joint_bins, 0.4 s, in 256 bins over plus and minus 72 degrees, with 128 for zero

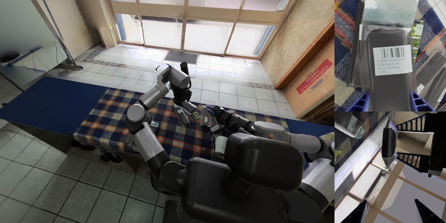R joints -93 -65 63 -134 -37 46 -131, 417 79 214, 57 75 -34, -11 48 87, 55. L joints -98 73 -58 -82 102 91 5, 476 217 155, 29 -17 -94, 69 -65 33, 45. Camera -103 195 800, 60 15 -79, 24 -97 0

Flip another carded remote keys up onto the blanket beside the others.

128 145 133 144 135 128 126 134 121 120 127 136 128 129 104 1
